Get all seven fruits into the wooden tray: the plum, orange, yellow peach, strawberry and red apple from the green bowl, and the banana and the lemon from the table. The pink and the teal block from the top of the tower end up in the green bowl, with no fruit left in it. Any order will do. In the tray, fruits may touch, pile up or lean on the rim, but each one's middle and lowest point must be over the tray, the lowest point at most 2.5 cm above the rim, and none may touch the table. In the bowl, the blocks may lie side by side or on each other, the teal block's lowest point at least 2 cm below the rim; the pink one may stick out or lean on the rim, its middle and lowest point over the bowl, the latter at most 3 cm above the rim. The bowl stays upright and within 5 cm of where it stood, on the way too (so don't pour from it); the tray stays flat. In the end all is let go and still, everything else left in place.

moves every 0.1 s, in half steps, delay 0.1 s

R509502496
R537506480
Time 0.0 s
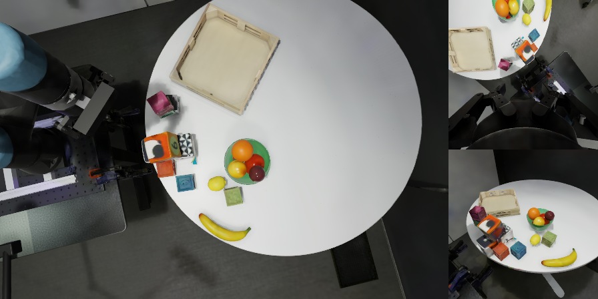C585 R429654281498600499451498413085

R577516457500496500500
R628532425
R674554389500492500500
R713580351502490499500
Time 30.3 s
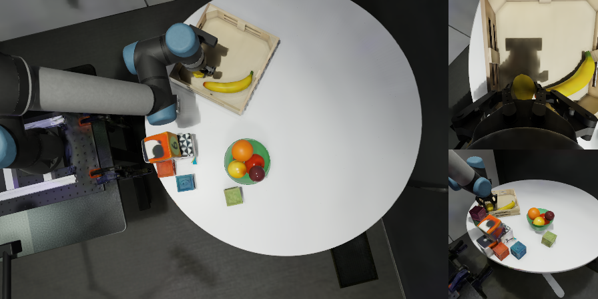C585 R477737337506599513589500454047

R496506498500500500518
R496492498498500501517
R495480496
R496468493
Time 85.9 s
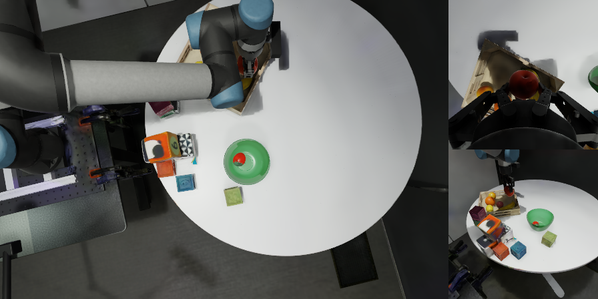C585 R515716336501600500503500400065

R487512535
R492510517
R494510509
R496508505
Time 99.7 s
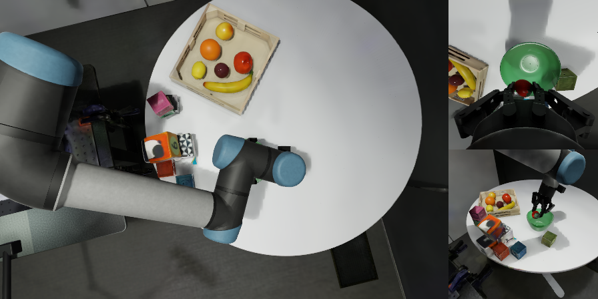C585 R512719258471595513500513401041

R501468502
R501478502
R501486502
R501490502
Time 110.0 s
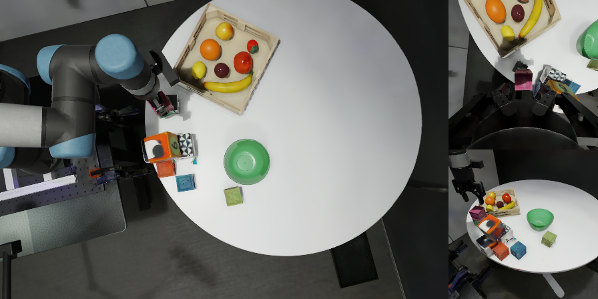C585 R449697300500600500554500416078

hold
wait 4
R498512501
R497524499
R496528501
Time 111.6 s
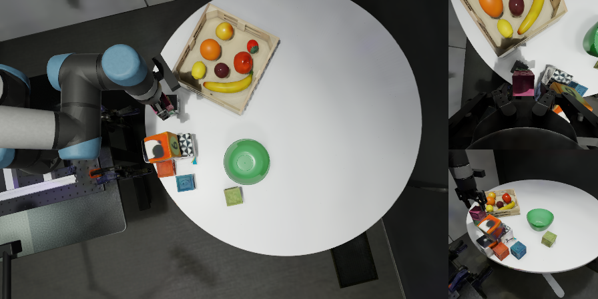C585 R448706300500600500554500416078

R498526501
R498524501
R498520501500500500460
R498516501500500500460
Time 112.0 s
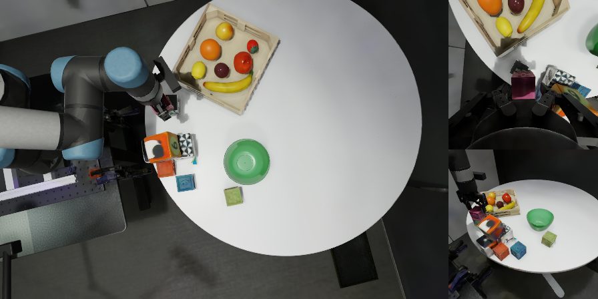C585 R448709300500600500554500416078

R498510501500500500460
R498508501
R498506501500500500460
R498504501501500502460
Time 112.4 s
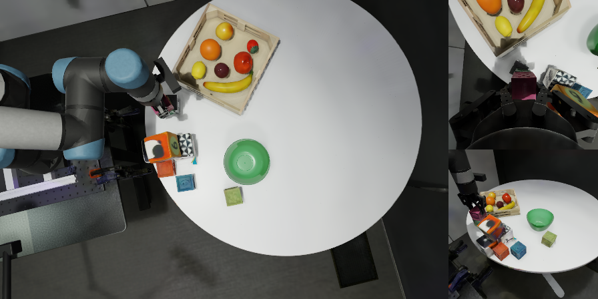C585 R448711300500600500554500416049

R498492501501500502460
R498478501501500502460
R498466501500500500460
R500456500
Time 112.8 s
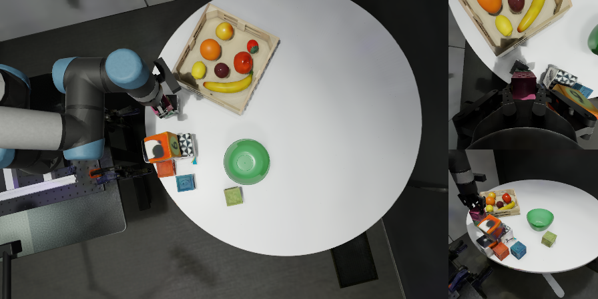C585 R448710300500600500554500416045

R503448501
R504458499
R504468499
R504478499
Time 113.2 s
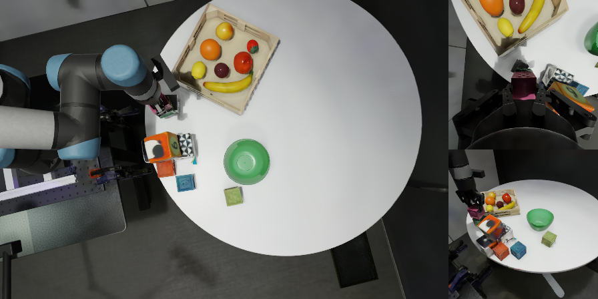C585 R448706300499600500554500416045

R504484499
R504488499
R504490499
R503494501
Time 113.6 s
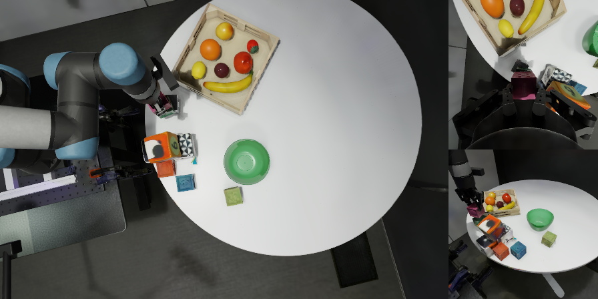C585 R448704300500600500554500416045

hold
hold
hold
hold
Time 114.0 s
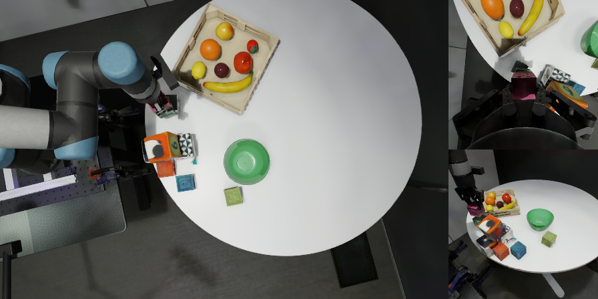C585 R448703300500600500554500416045

hold
R517502496
R565498478
R631498450
R703502411
R764516369
R719518385
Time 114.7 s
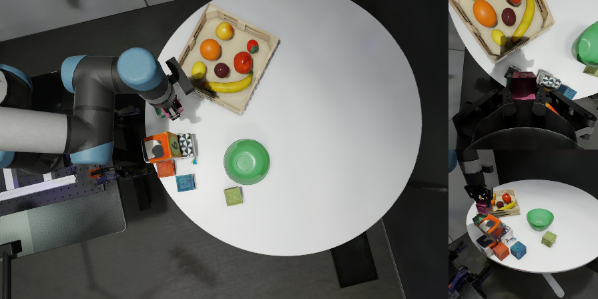C585 R462703295501600500554500416045

R740534355
R671532389
R689548362
R691562344
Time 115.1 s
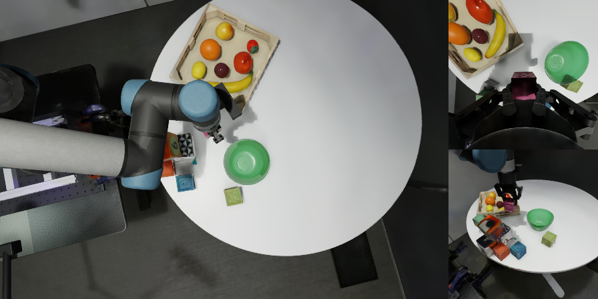C585 R489705280501600500554499416045

R652554371
R640558369
R606550392
R573538422
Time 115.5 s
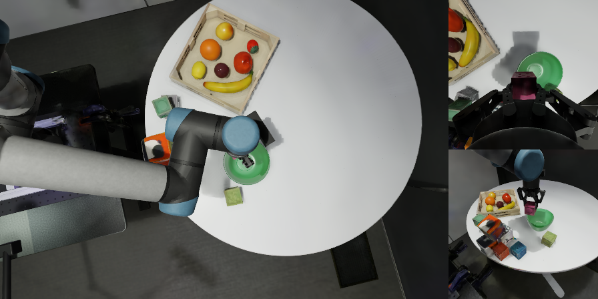C585 R509711264501600500554499416045

R544528451
R523518473
R510512486
R503508493
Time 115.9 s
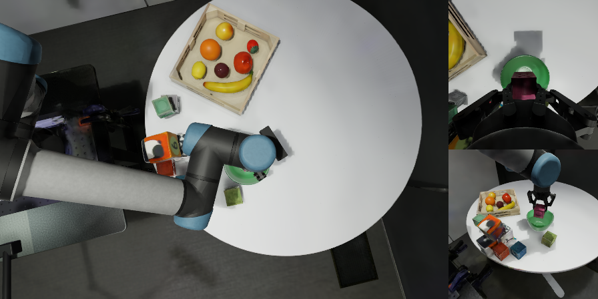C585 R516714257501600500554499416045

R501506497
R499506498
R499504498
hold
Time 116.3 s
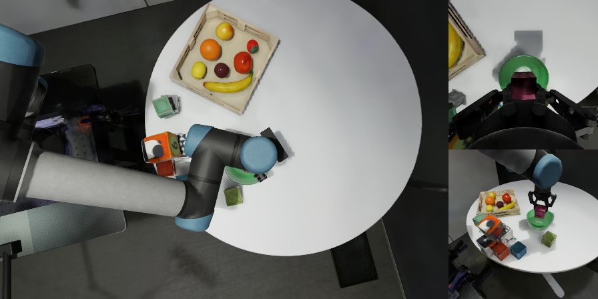C585 R516715256500600500554500416045

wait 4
R501510502
R501522502
R501534502
R498544501
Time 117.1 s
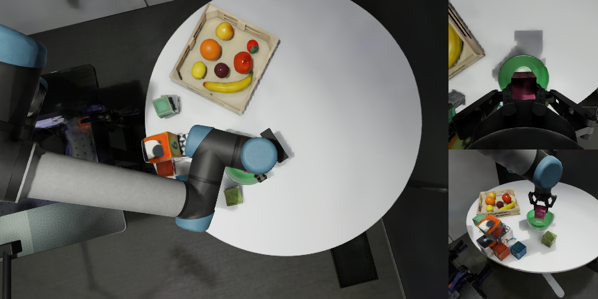C585 R517716256500600500554500416045

R498550501
R498548501
R497548502
R497550502
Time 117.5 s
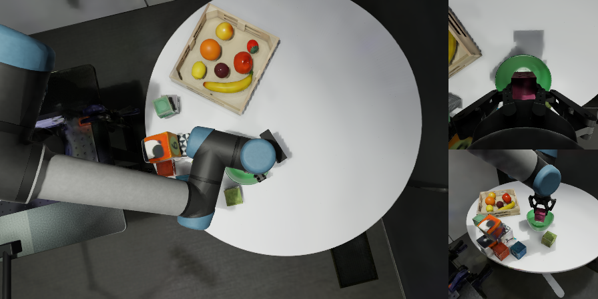C585 R517721256500600500554500416045

R497550502
R497552502
R497554502
R497550502
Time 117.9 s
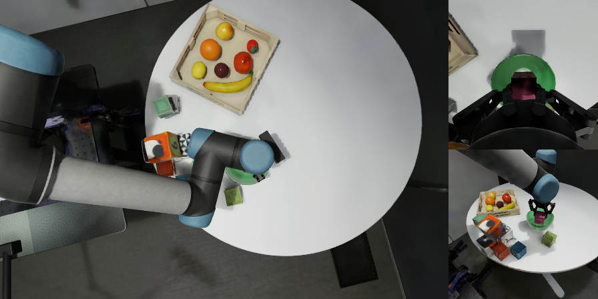C585 R517727256500600500554500416045

R497544502
R497540502
R497532502
R498528501
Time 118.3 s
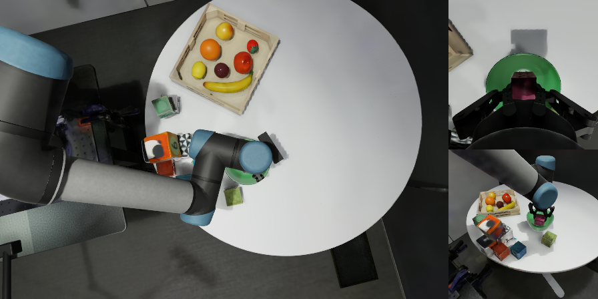C585 R517732256500600500554500416045

R497522502501500502523
R497516502501500502523
R497512502501500502523
R498508501500500500523
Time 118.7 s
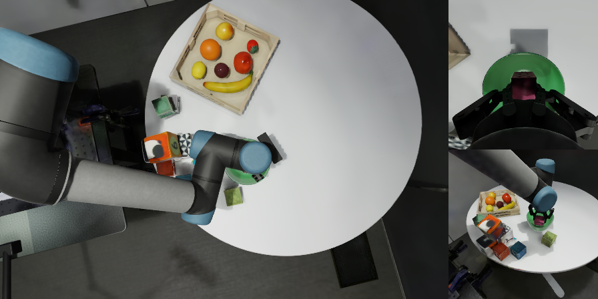C585 R517734256500600500554500416045

R498494501500500500523
R498480501500500500508
R498468501
R498456501
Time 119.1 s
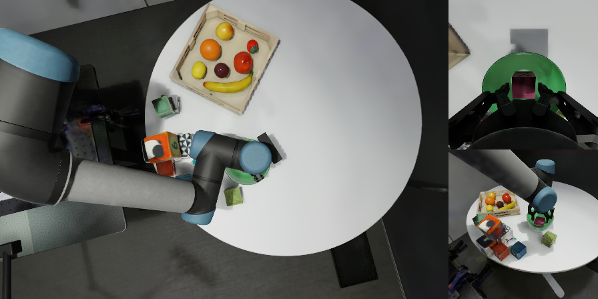C585 R516734256500600500554500416068

R500458500
R502452499499500498511
R503450498499500498511
R503446498499500498511
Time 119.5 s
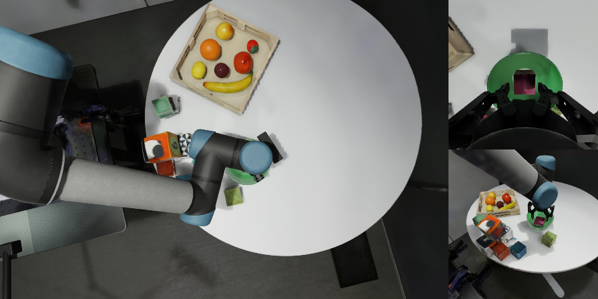C585 R516731256499600501554501416068

R504442499499500498511
R504450499
R504460499
R503472498
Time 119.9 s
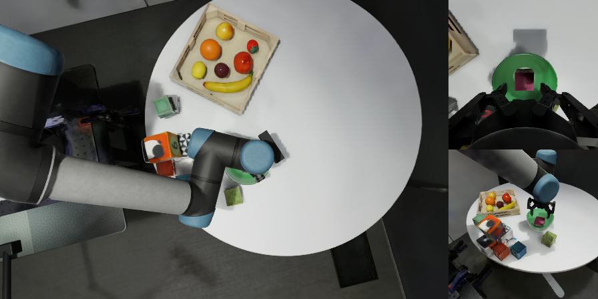C585 R516726256499600501554501416079

R503480498
R502484499
R502488499
R502492499
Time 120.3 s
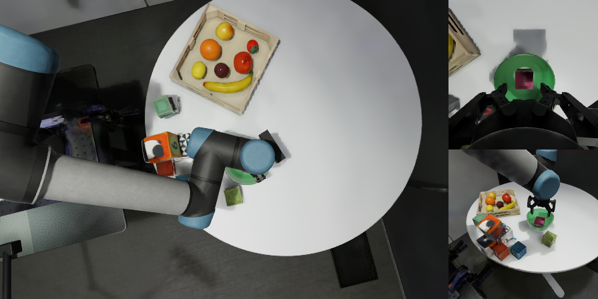C585 R516723256500600500554500416079

R503496501
hold
hold
hold
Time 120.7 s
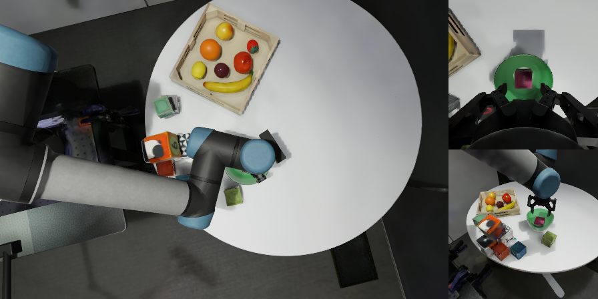C585 R516722256500600500554500416079

hold
R498504501
R498504501
R498504501
R498504501
R498504501
R486498515
R453482551501502502500
R401462601501508502500
R339440650500512500500
R357446631500512500500
R309442656500514500500
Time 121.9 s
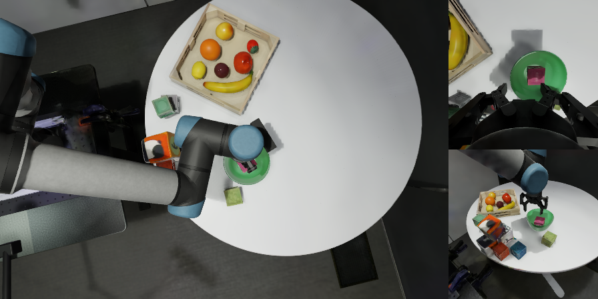C585 R507719266499600500552500414079

R267446665499516498500
R305458632499514498500
R270466634499516498500
R261478621500516500500
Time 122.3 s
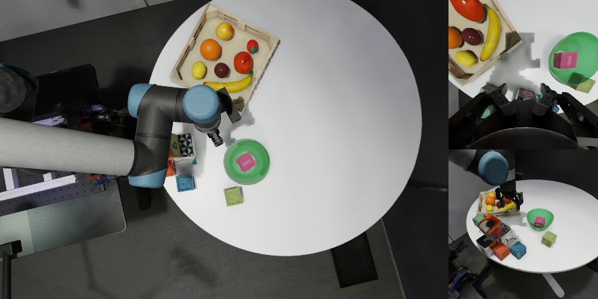C585 R483713284500600500547500411079

R308486591500512500500
R315494580500512500500
R355498557500508500500
R398500538500506500500
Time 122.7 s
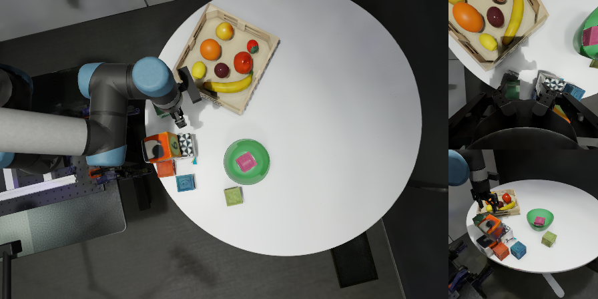C585 R459711297499600500541500409079

R434500523
R465500512
R482498505
R491498501
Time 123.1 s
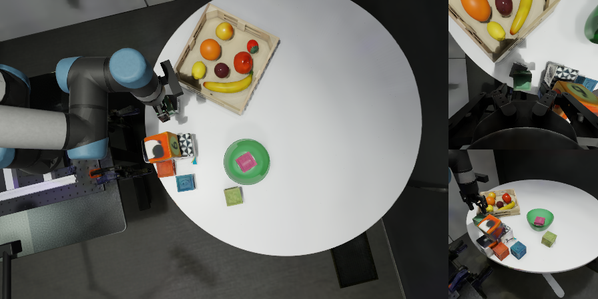C585 R449711300499600500540500408079

R496498501
hold
hold
hold
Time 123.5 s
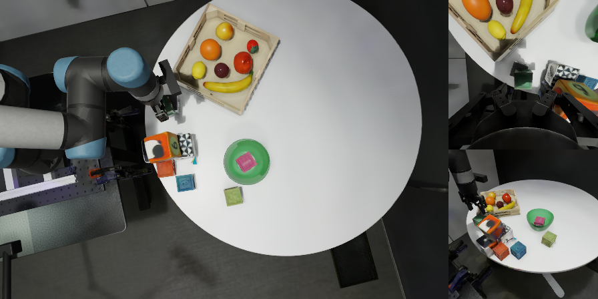C585 R448711300499600500540500408079

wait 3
R498512501
R498524501500502500500
R497530502
R497538502
R497544502
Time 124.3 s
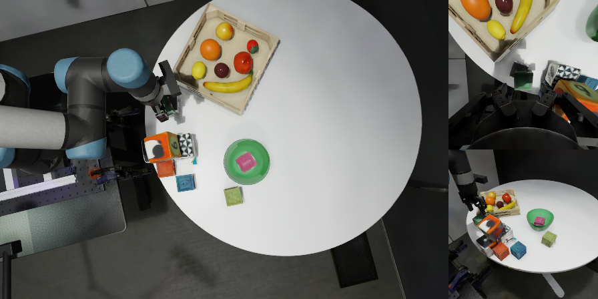C585 R448713300500600500539500408079

R498548501
R498550501
R498548501
R497544499
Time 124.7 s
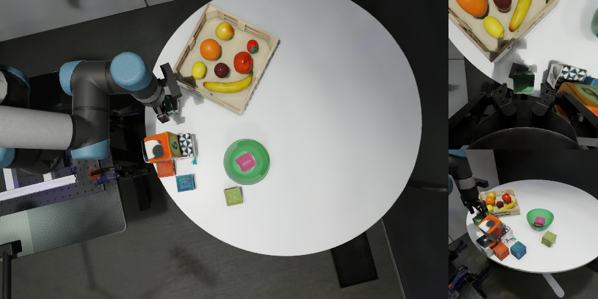C585 R448718301500600500539500408079

R497540499
R497534499
R497528499
R497522499500500500460
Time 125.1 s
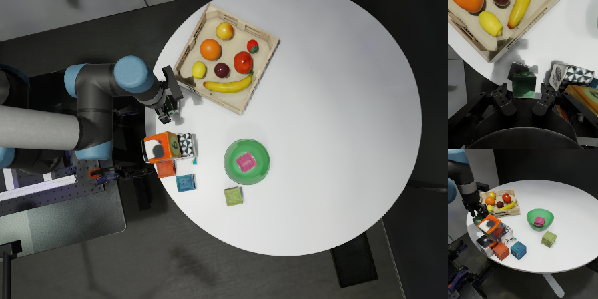C585 R448722301500600500539500408079

R497516499500500500460
R498512501500500500460
R498508501
R498506501500500500460
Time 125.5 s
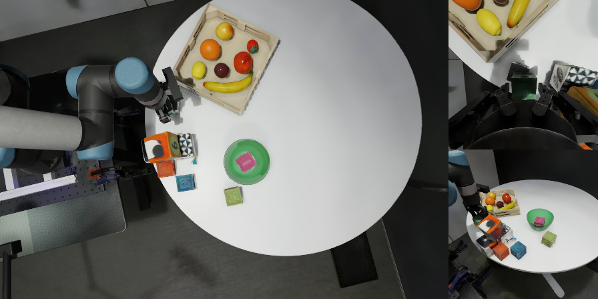C585 R448724301500600500539500408061

R497504499501500502460
R497492499501500502460
R497480499501500502460
R499468498500500500460
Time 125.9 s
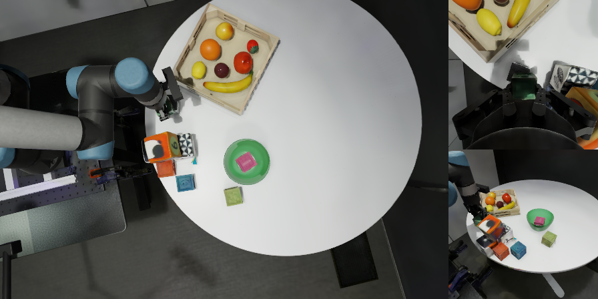C585 R448724301500600500539500408045

R502458499
R503462498
R503458498
R503454498
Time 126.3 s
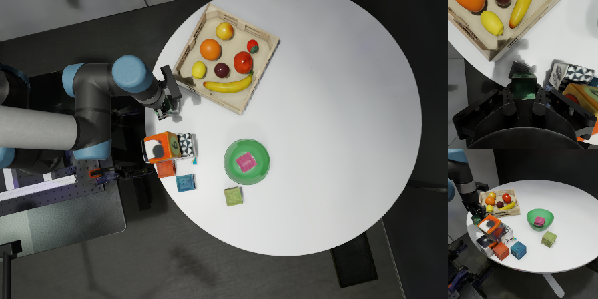C585 R447720301500600500539500408045

R506450498
R506446498
R506456498
R506466498
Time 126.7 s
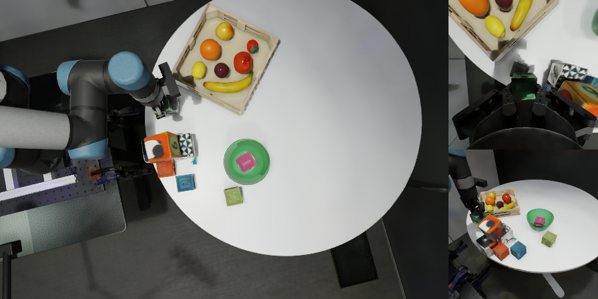C585 R447716301500600500539500408045

R506478498
R503486498
R503490498
R503492498
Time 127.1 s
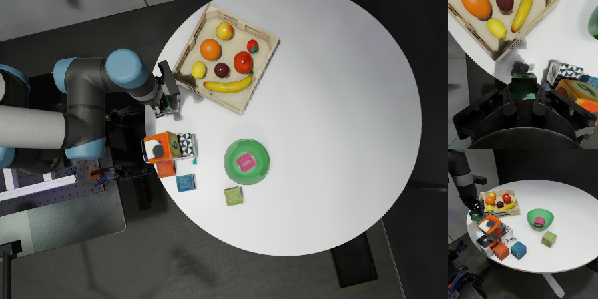C585 R447713301500600500539500408045

R503492498
R504494499
R503498498
hold
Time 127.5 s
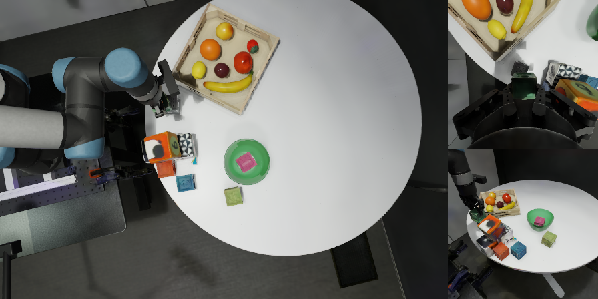C585 R448712301500600500539500408045

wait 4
R512500497
R546496486
R597490465
R654484439
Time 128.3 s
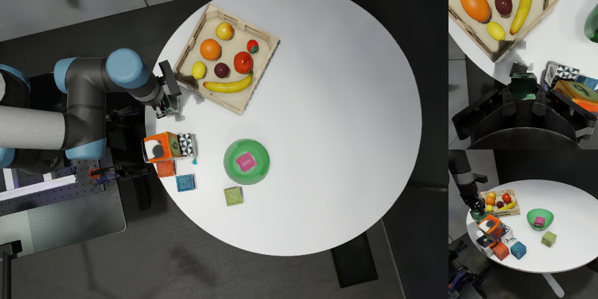C585 R450712300501600500539500408045

R706484409
R743486377
R697492395
R707500374
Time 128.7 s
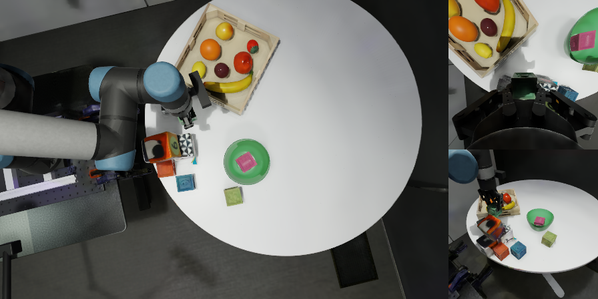C585 R472709291501600500539500408045

R708508357
R711516338
R664514367
R649520367
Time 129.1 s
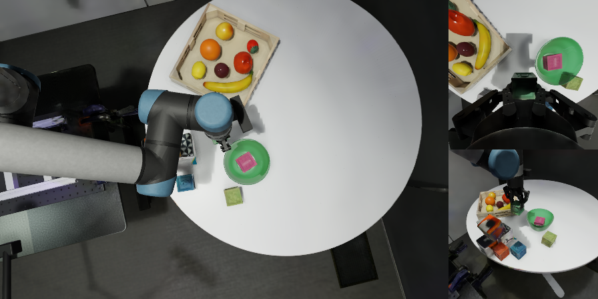C585 R497710275501600500539500408045

R624520380
R597520401
R567516431
R539512457
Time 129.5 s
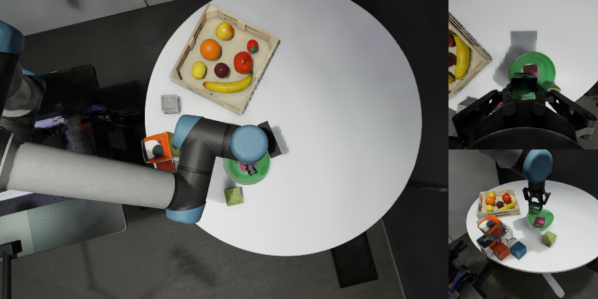C585 R513712260501600500539499408045

R520508479
R509506492
R503504498
hold
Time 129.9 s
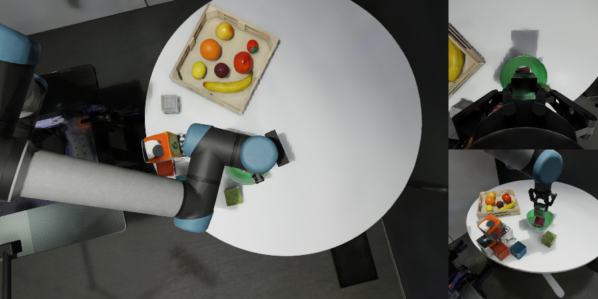C585 R516712256501600500539500408045

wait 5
R498512501
R500524500
R500534500
R500542500
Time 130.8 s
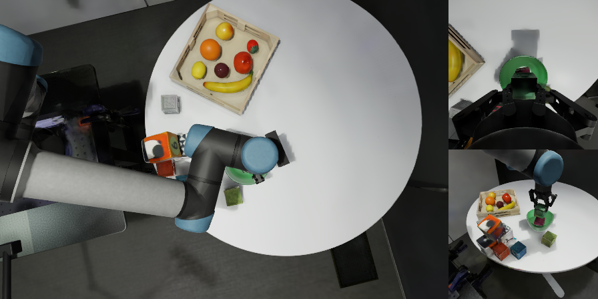C585 R517714256500600500539500408045

R498542501
R498540501
R498534501
R498528501
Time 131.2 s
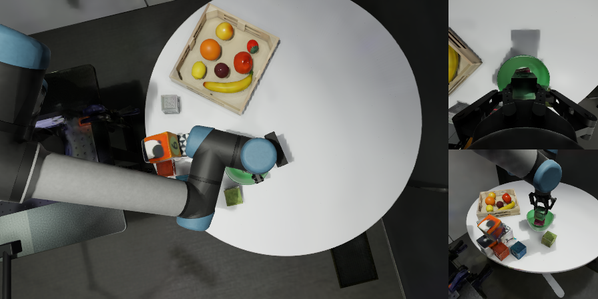C585 R517718256501600500539500408045

R498522501499500503522
R498516501499500503522
R498512501499500503522
R498508501500500500522
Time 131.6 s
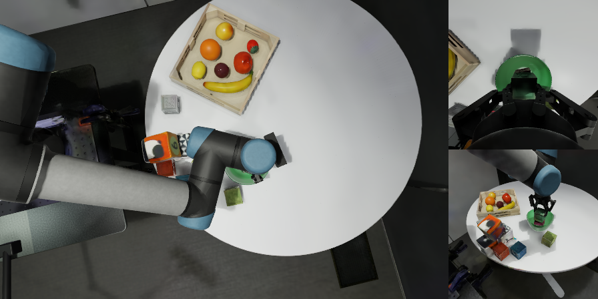C585 R517721256500600500539500408046

R500492500500500500522
R500478500500500500507
R500466500
R500454500
